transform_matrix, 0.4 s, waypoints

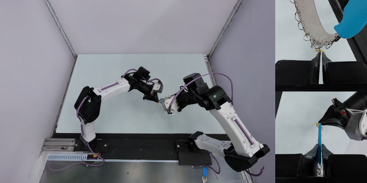R 176 -152 288, 23 60 -77, 77 37 52, 7. L 238 -93 169, -30 -82 -48, -94 33 1, 2. Camera -184 8 967, 52 2 -86, 1 -100 -1
right matrix: -0.594 0.772 0.225 0.176 0.708 0.369 0.603 -0.152 0.382 0.518 -0.765 0.288; gripper: 0.007
left matrix: -0.153 -0.942 -0.297 0.238 -0.459 0.334 -0.823 -0.093 0.875 0.010 -0.484 0.169; gripper: 0.002

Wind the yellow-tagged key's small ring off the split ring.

right matrix: -0.606 0.764 0.221 0.176 0.695 0.374 0.614 -0.149 0.386 0.525 -0.758 0.289; gripper: 0.000
left matrix: -0.135 -0.938 -0.320 0.235 -0.453 0.345 -0.822 -0.093 0.881 0.034 -0.471 0.169; gripper: 0.000
